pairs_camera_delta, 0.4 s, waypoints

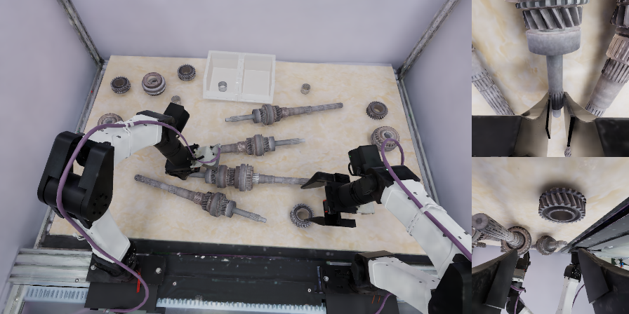R 198 124 784, -44 34 83, 1 93 -37, 86. L -153 52 890, 37 53 76, -12 84 -53, 17. Camera 840, 0 -46 -89

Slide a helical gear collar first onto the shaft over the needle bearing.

R: position x=+7 y=+23 z=+18 rotation rx=-4.9 ry=+4.7 rz=+1.4 grip=-1 | L: grip=-17
